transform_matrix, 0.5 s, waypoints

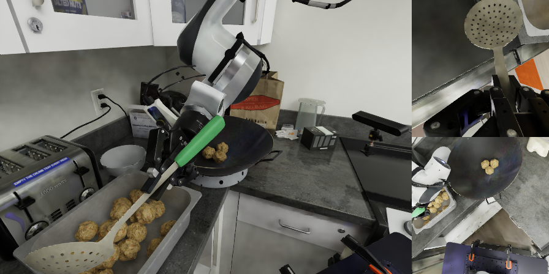R 313 327 262, -56 74 -37, -10 -51 -85, 17. Camera 47 362 492, 80 -39 -46, -44 -90 1
matrix: 0.820 -0.098 -0.565 0.313 0.445 -0.511 0.735 0.327 -0.360 -0.854 -0.375 0.262; gripper: 0.017

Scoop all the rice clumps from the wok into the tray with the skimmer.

matrix: 0.864 -0.034 -0.503 0.375 0.418 -0.510 0.752 0.286 -0.282 -0.860 -0.426 0.266; gripper: 0.000
